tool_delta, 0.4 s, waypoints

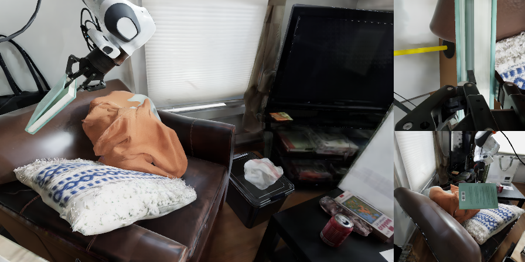R -405 213 617, -74 62 -26, 57 78 24, 24. Camera 861, 2 50 87, 100 -5 0

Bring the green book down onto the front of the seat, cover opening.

R476539443487470473476
